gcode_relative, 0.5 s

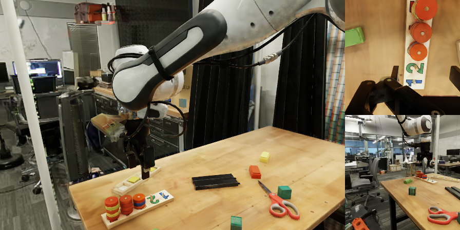R 626 111 125, 1 0 -100, 99 -14 1, 70. Camera 123 459 447, 70 -67 -25, -70 -71 -2

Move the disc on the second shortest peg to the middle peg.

G91 G1 X0.3 Y0.7 Z-0.5
